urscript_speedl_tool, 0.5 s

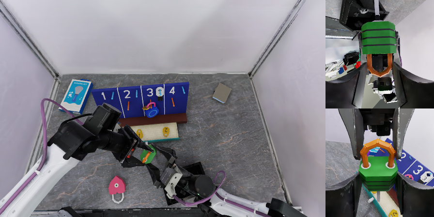R -38 645 161, -85 -25 47, 53 -43 73, 58. L -51 603 145, 63 78 2, 54 -45 71, 46. Camera 877, 1 88 47, 100 -1 0

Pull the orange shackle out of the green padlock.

speedl(in_tool([0.000, 0.000, 0.000, 0.00, 0.00, 0.00]), a=5) # right
rq_move(206) # right
speedl(in_tool([-0.007, 0.002, -0.008, 0.00, 0.00, 0.00]), a=5) # left
rq_move(255) # left
